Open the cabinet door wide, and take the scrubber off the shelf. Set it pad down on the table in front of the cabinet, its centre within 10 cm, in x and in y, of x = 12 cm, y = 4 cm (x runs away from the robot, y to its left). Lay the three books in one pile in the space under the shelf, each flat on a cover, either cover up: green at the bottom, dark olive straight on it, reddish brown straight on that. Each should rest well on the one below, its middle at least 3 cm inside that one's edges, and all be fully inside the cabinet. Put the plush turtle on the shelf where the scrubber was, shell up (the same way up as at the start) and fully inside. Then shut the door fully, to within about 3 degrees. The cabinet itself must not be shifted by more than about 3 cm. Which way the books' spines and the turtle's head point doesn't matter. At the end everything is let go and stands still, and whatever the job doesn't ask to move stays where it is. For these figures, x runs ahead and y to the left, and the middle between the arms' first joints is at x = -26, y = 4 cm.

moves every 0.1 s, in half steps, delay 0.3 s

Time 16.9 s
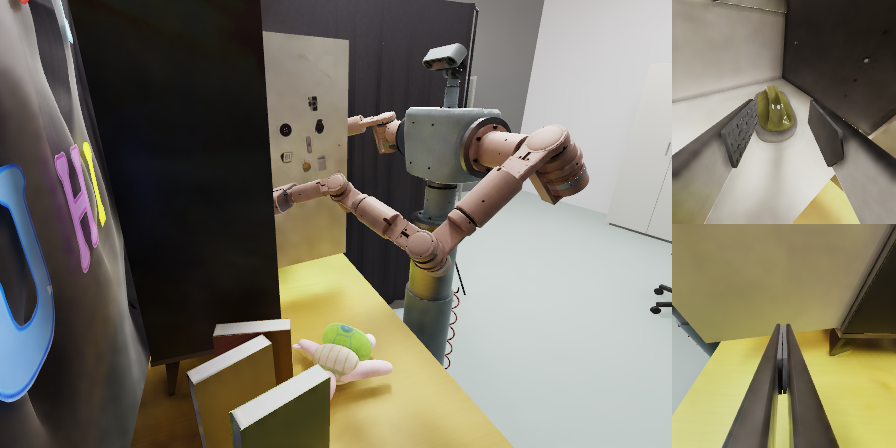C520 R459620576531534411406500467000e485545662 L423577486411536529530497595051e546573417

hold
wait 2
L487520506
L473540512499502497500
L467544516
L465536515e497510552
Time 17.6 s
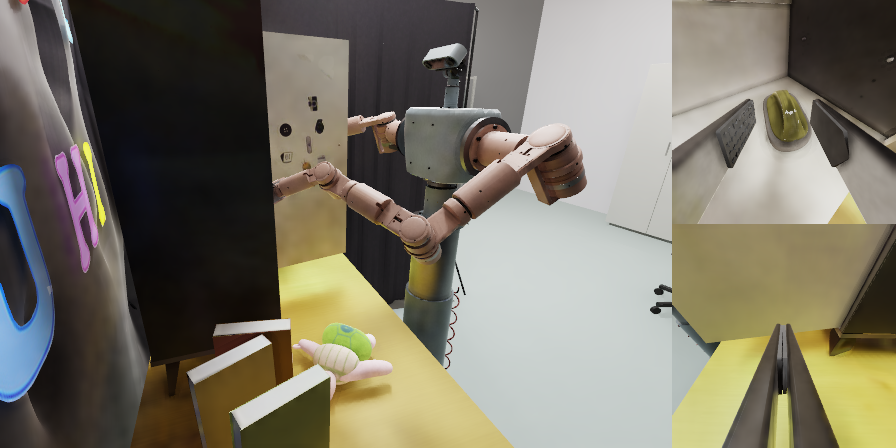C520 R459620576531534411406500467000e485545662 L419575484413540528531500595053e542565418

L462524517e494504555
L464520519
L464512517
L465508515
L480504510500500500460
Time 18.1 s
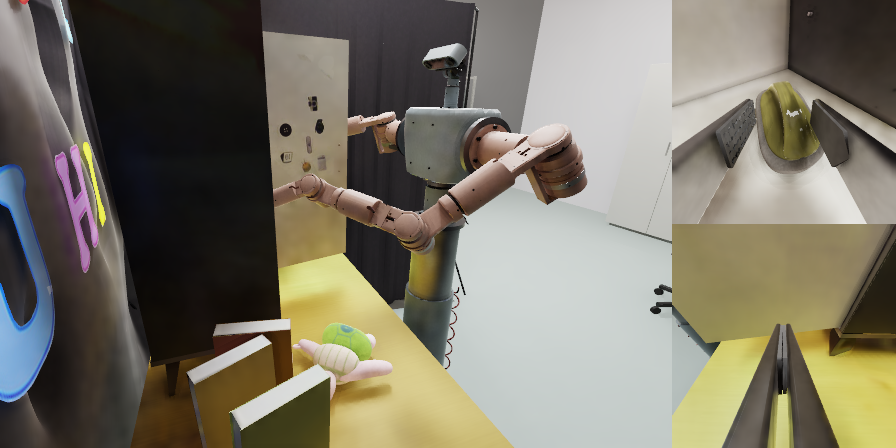C520 R459620576531534411406500467000e485545662 L410585488414542529532500595053e541566428

L494498506500500500460
L497498501500500500469
L500500500500500500482
L500500500498500499487
L500500500500500500487
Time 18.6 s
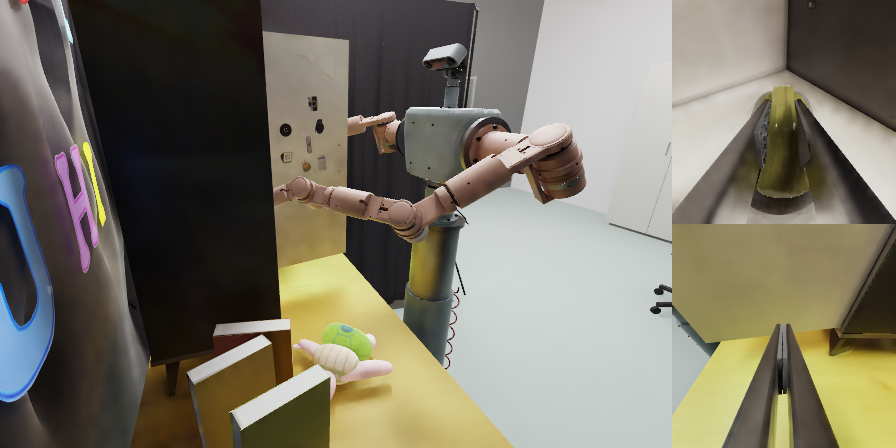C520 R459620576531534411406500467000e485545662 L404587490414542529532500595017e538561434

L500498500500500500487
L505488498
L512474496
L515468495
L513470494
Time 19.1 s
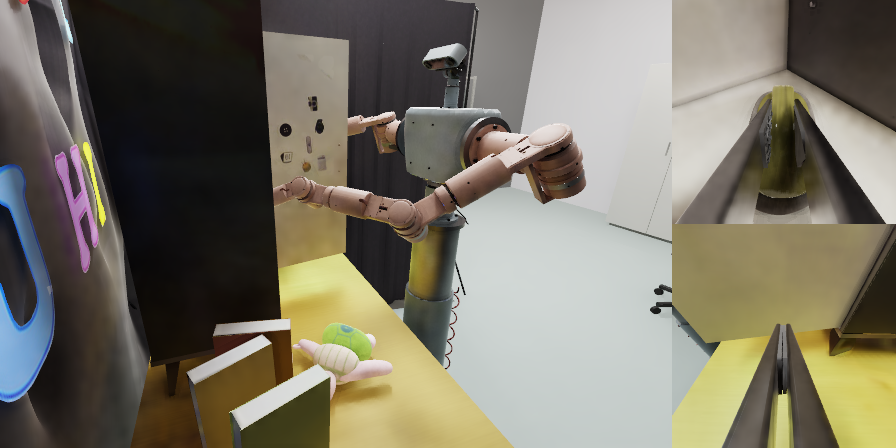C520 R459620576531534411406500467000e485545662 L404587490414542529532500595015e538561434

L506482496
L501494498
hold
hold
L533498507502498505490
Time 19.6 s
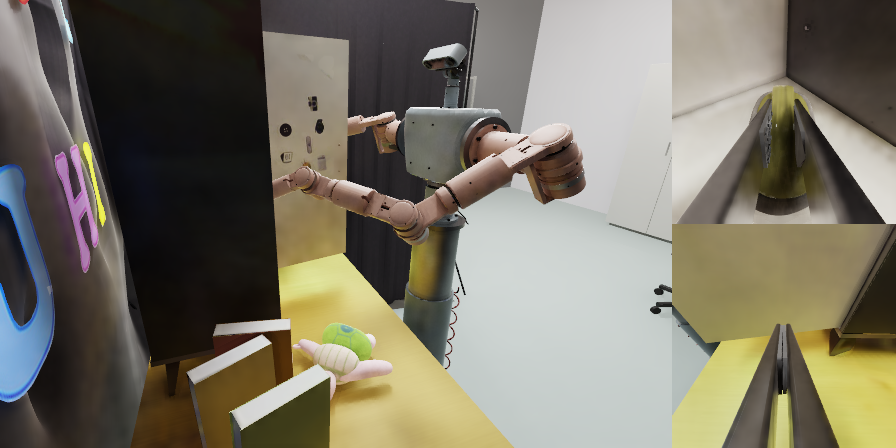C520 R459620576531534411406500467000e485545662 L407580489414542529532500595015e539562431

L569498516503496510490
L603506521504496514490
L623504524505494517490
L632506529505494517490
L632508529505494517490
L632510529505494517490e608610544
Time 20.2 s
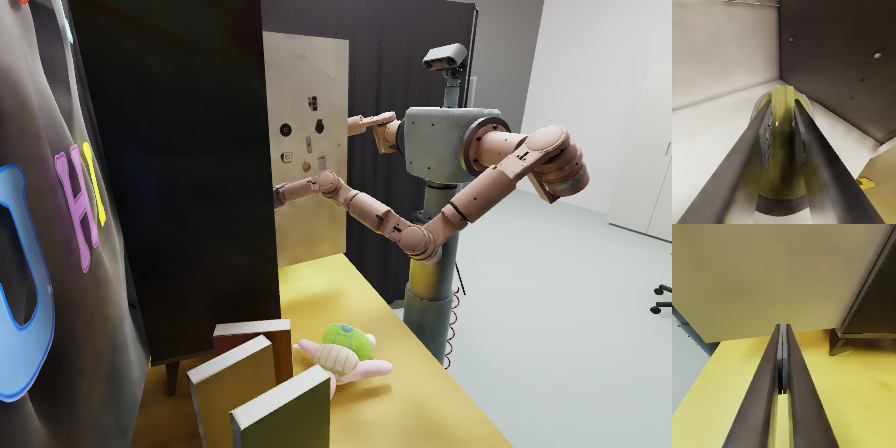C520 R459620576531534411406500467000e485545662 L423578493410533527529500596015e547577429

L632512527505494517490e620602557
L628538528505496510490
L621564523503496503490
L597596515499498496490e638562542
L575618509498500489490e625546531
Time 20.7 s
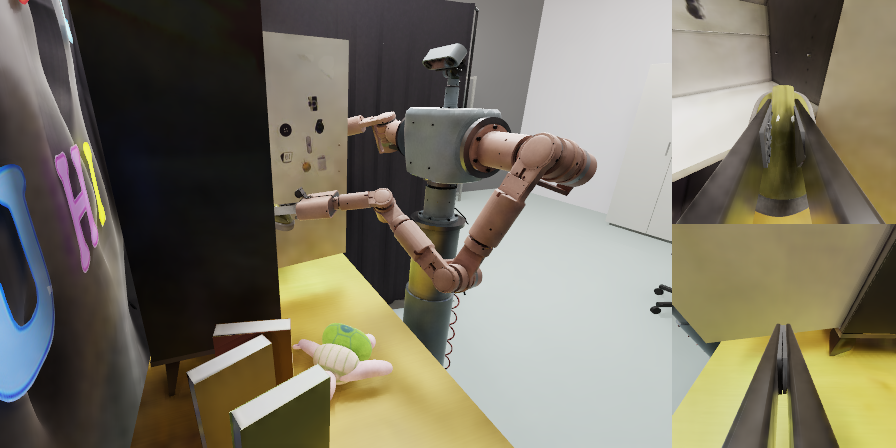C520 R459620576531534411406500467000e485545662 L456579500404517523523500597015e573604436

L552630501498500482490
L541638497496502480490
L540636495496504482490
L544632494495504483490e580512513
L553626495495504485490e592510522
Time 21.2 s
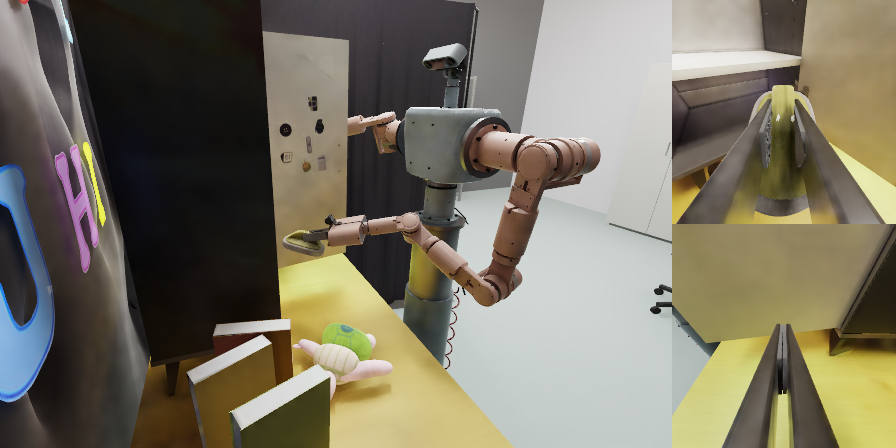C520 R459620576531534411406500467000e485545662 L477605503406524522523500597015e602617442

L564626499499504485490
L575622499498506489490
L580616496497508490490
L575606497496508492490e585494506
L565592497497508497490e579490523
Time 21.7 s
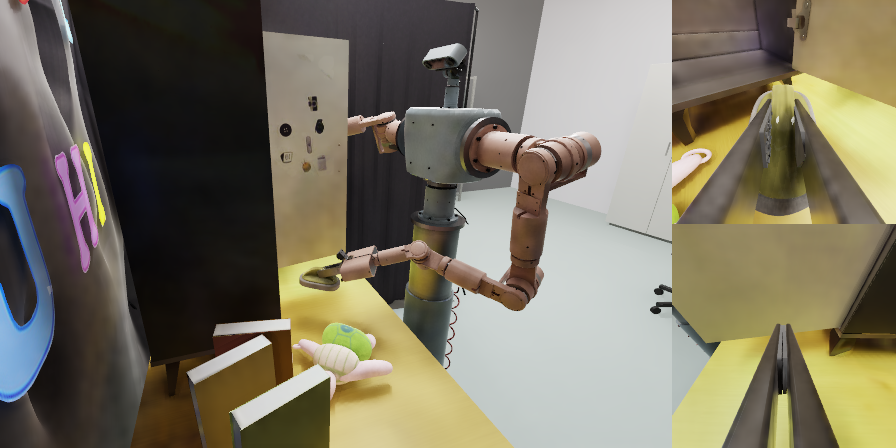C520 R459620576531534411406500467000e485545662 L489637502410537525527499596015e620619442

L544576501
L524560498
L511554500
L504552499e508492545
L502532501499500497536e495498513
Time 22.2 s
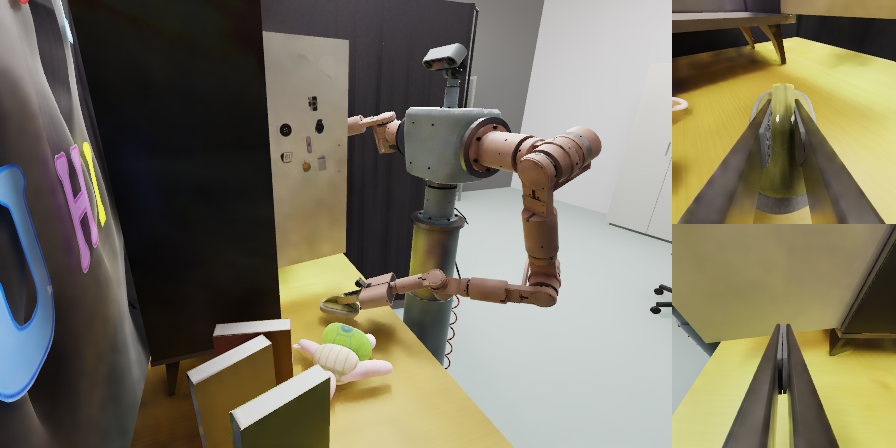C520 R459620576531534411406500467000e485545662 L504660501414541529532500595015e637618443

L500510500494502500537
L500500500502500501519
hold
Le496502492
Le494502492
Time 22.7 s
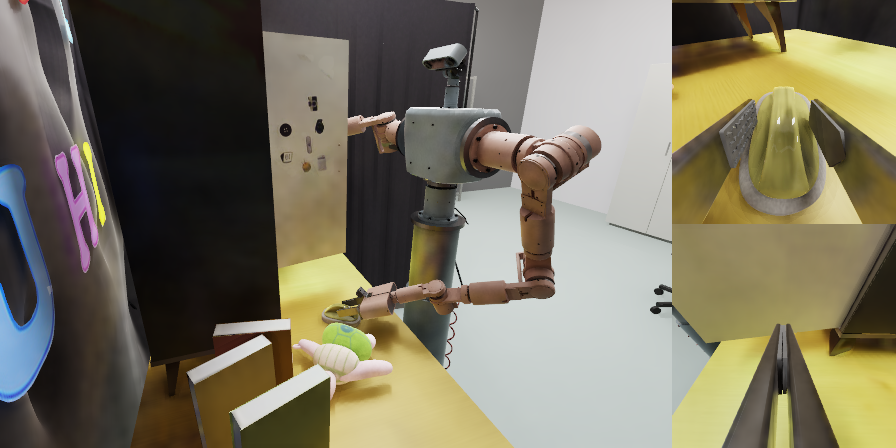C520 R459620576531534411406500467000e485545662 L505669501414541529532500595050e639616450

hold
hold
hold
L511474493
L522448486
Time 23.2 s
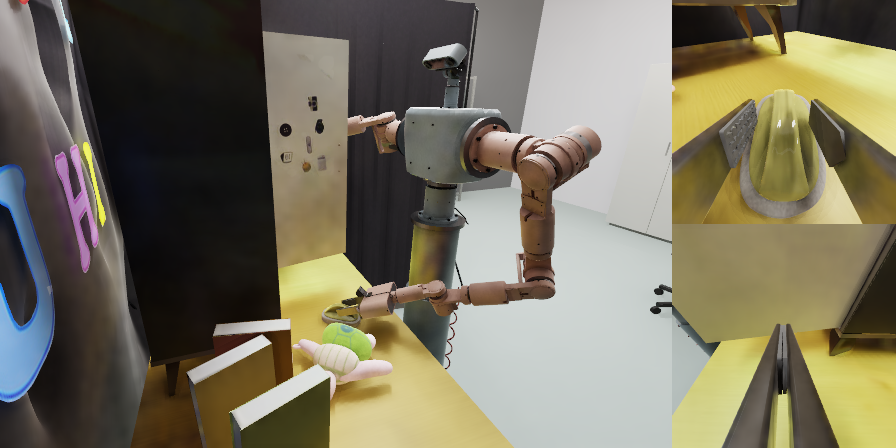C520 R459620576531534411406500467000e485545662 L505669501414541529532500595050e639616449

L540428470504492499500
L549416451502486501500
L552428425502470505500
L546446404505458510500
L548468394501458509500
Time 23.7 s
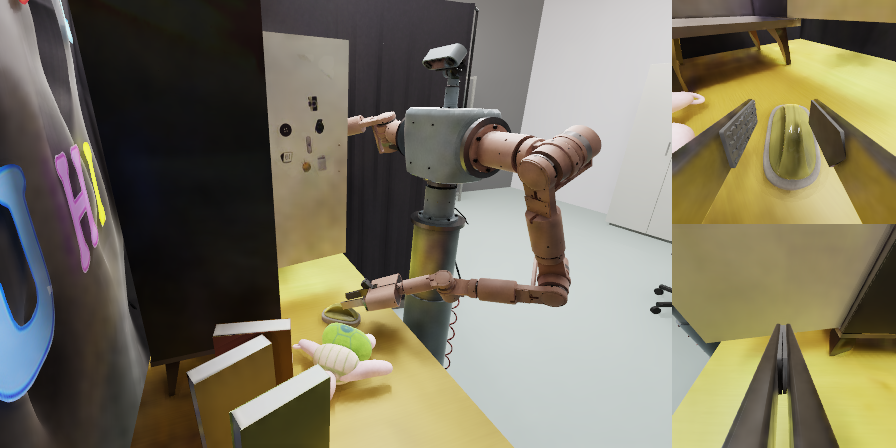C520 R459620576531534411406500467000e485545662 L510656496412540526529501596050e645616443

L551478391497462508500
L552492387495468507500
L555502390494476504500
L557518393496488501500
L558530395498494499500
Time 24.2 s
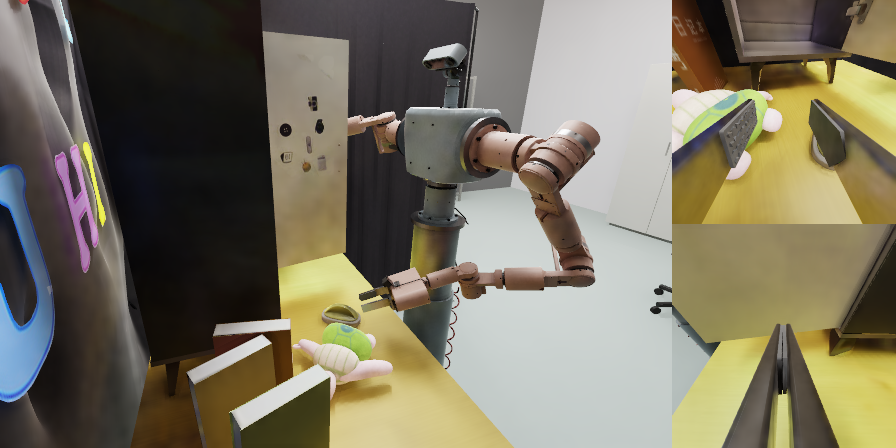C520 R459620576531534411406500467000e485545662 L522645470405532495494498600050e664607448

L560540396496498499505
L558544400496502499505
L550538418497504497500
L538530435495504496500e510470427
L520516467
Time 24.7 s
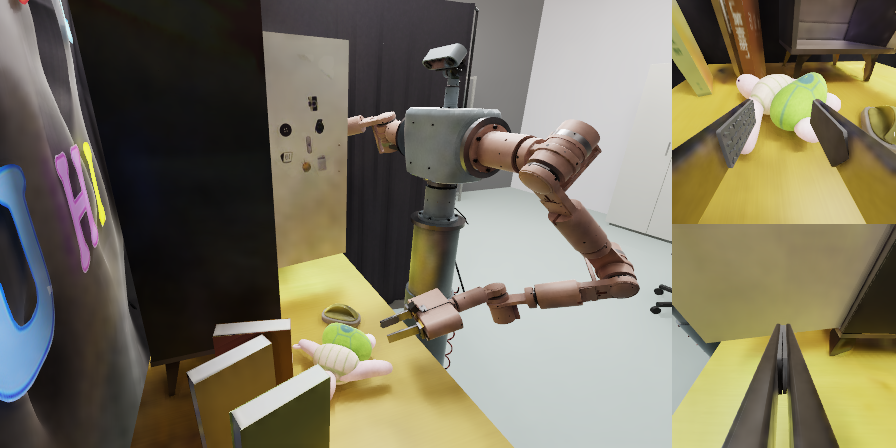C520 R459620576531534411406500467000e485545662 L536651442406531485484498599054e673602428

L508504490
hold
hold
hold
L482516498503496497500
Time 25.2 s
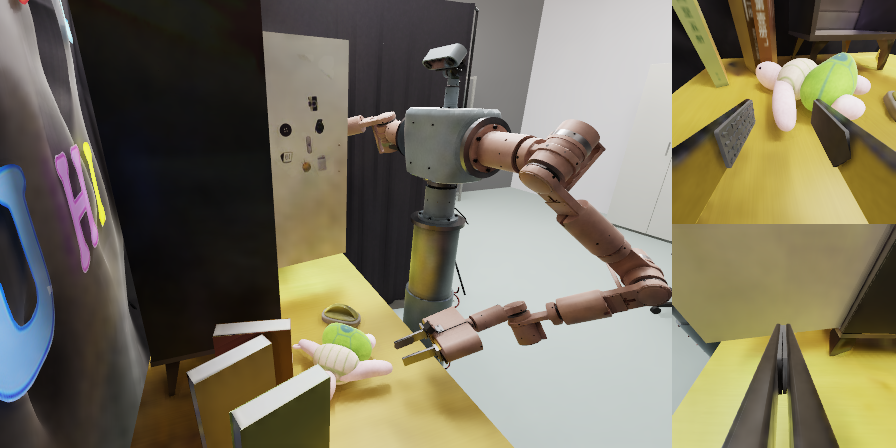C520 R459620576531534411406500467000e485545662 L542656431406532486485501599055e674598415

L462530493505492493500
L452530492504490495500
L451526489503492497500
L455520491
L455516491
L456516491
L456514491
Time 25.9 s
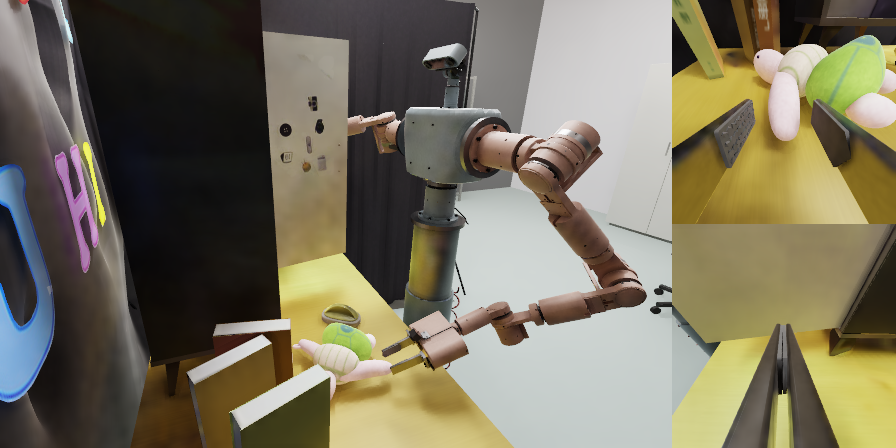C520 R459620576531534411406500467000e485545662 L533663430409537482480499598055e669604422

L472508495499500502460
L491500497499500502460
L500500500500500500467
L500500500500500500471
L500500500500500500471
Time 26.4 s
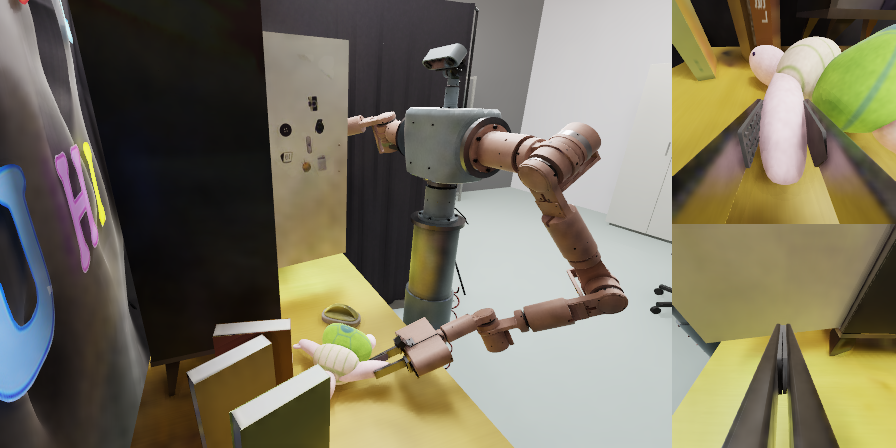C520 R459620576531534411406500467000e485545662 L525666428409537482480499598032e661608422

L500500500500500500471
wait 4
L502474505
L505450510
L500438532503506503490
L493438551502510505490
L479448579499518508490
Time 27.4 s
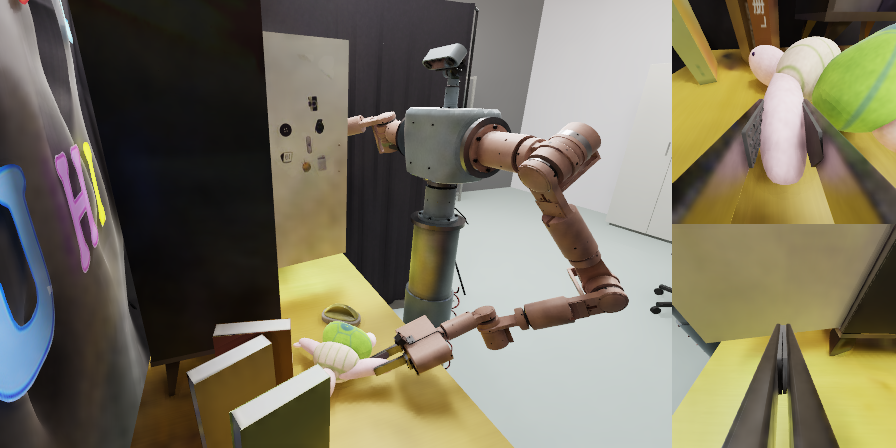C520 R459620576531534411406500467000e485545662 L525663428409537482481501598030e662608423

L464456602500526511490
L460462609500530513490
L457460610500530513490e463518498
L458460608500530513490e459520503
L457458606502528513490
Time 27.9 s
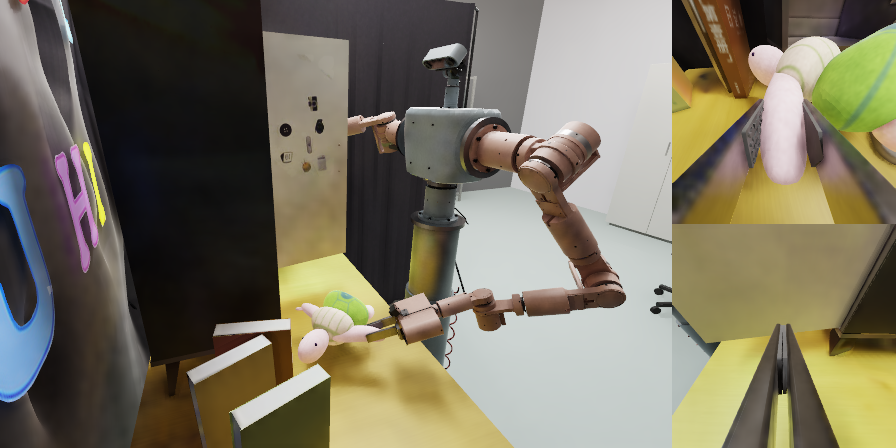C520 R459620576531534411406500467000e485545662 L520650447405531496496500600030e663608427

L456440595502520518490
L455422586504512520490
L459402562503500522490e468516548
L462388542504490525490
L463386521507482523490
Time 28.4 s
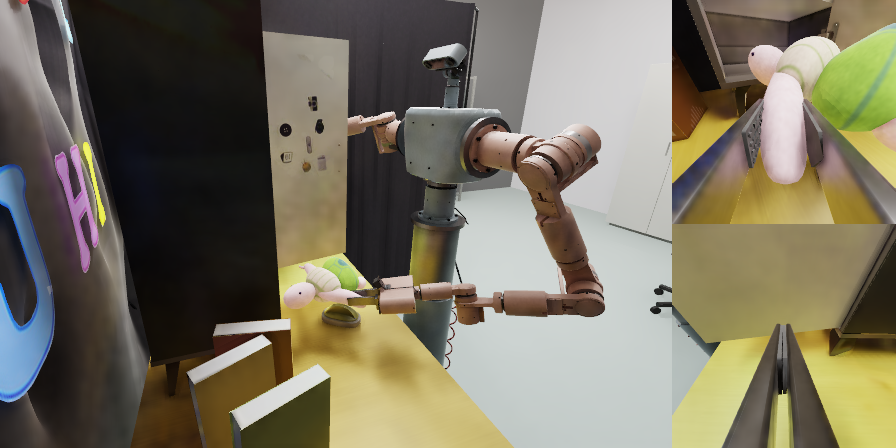C520 R459620576531534411406500467000e485545662 L511640472404520518518500598030e652613426

L462382512505480523490
L455384501505482523490
L448386497504484520490
L438388489502486518490e445502572
L433392485505488517490
